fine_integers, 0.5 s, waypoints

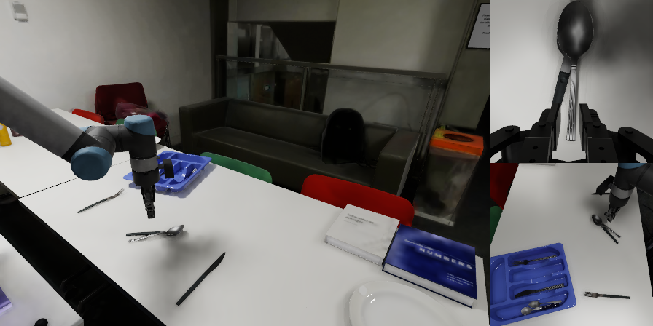R 454 -181 104, 0 0 -100, -60 -80 0, 17. Camera 10 -835 616, 75 51 -41, 57 -82 3
45442,-18105,10359,-29813,9896,60,1660

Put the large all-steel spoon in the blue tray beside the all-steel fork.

41718,-15758,3421,-29684,10126,57,1661
